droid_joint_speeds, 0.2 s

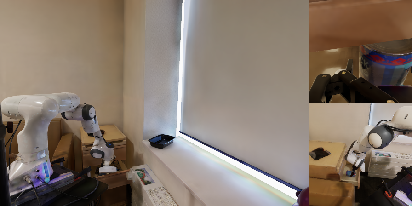R joints 16 89 -1 -74 75 161 -105, 573 150 -291, 11 33 -94, -75 65 15, 86. Camera -374 -823 518, 88 45 -12, 46 -89 2

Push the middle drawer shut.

[-0.30, -0.83, 0.31, -1.00, 0.77, 0.33, -0.78, 0.00]
